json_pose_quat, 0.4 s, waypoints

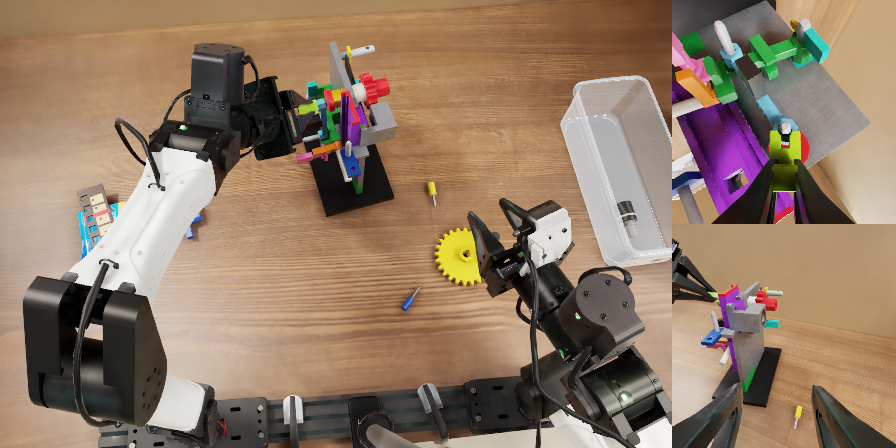R 216 -166 240, 93 35 -14, 36 -93 0, 44. L 408 61 214, 52 -61 -59, 82 18 54, 11. Camera -41 47 891, 37 -2 -93, -8 -100 -1
{"right": {"position": [0.216, -0.166, 0.240], "rotation": [0.120, -0.741, -0.135, -0.646], "gripper": 0.044}, "left": {"position": [0.408, 0.061, 0.214], "rotation": [0.452, 0.641, 0.620, -0.028], "gripper": 0.011}}

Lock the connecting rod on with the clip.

{"right": {"rotation": [0.120, -0.741, -0.136, -0.646]}, "left": {"position": [0.410, 0.056, 0.215], "rotation": [0.450, 0.642, 0.620, -0.030], "gripper": 0.000}}
